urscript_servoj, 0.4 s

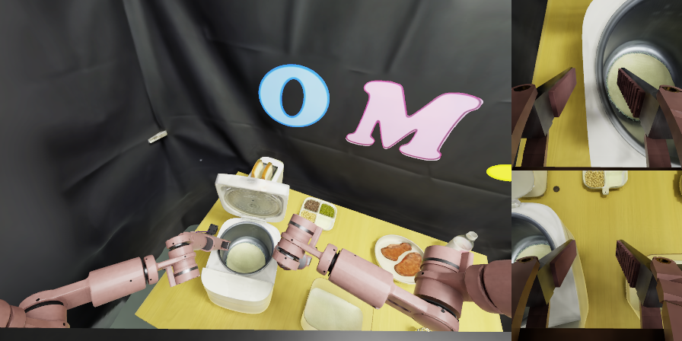R joints -63 109 52 -63 -22 83 84, 432 -128 211, 46 -20 -86, -43 -90 -2, 48. L joints -99 -108 134 -63 26 54 -53, 504 134 155, 48 -15 -87, -31 -95 0, 49. Torso joints 371. Base. Camera 60 -1 975, 70 0 -71, 1 -100 0
servoj([-1.1027, 1.9035, 0.9039, -1.0950, -0.3829, 1.4402, 1.4745]) # right
rq_move(104) # right
servoj([-1.7336, -1.8823, 2.3396, -1.1000, 0.4562, 0.9389, -0.9265]) # left
rq_move(103) # left
set_torso([0.371])
set_base([0.000, 0.000, 0.0000])

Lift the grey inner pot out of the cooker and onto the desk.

rq_move(98) # right
servoj([-1.7524, -1.9131, 2.3351, -1.0096, 0.4880, 0.8941, -0.9673]) # left
rq_move(98) # left
set_base([0.000, 0.000, 0.0005])
